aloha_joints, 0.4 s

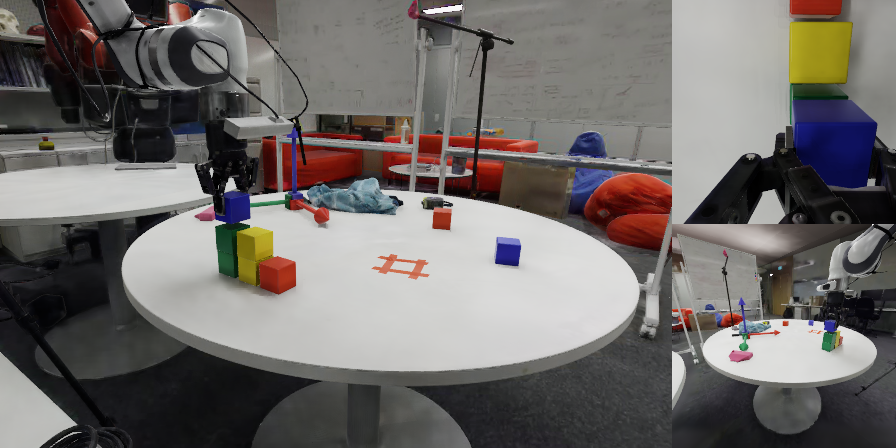R joints -3 10 7 -129 -1 140 -85, 538 41 136, 1 0 -100, -100 1 -1, 50. Camera 26 -580 333, 78 56 -28, 59 -81 1
[-0.048, 0.179, 0.123, -2.257, -0.019, 2.451, -1.482, 0.56]

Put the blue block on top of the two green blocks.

[-0.044, 0.224, 0.120, -2.246, -0.030, 2.480, -1.474, 0.12]
